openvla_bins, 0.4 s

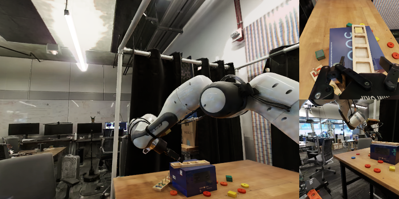R 167 336 812, 81 58 8, 22 -17 -96, 83. Camera 370, -3 -99 15

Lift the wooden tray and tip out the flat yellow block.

131 135 127 129 127 129 229
